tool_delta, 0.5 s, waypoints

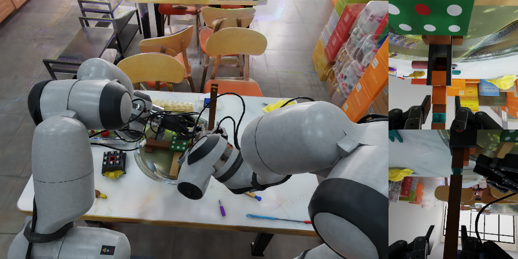R 64 718 609, 21 33 92, -98 7 20, 41. L 22 858 682, 91 38 -14, 17 -2 99, 39. Camera 952, 0 78 63, 100 0 0

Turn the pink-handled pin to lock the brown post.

R534517512515529483501 L506468430500507500501
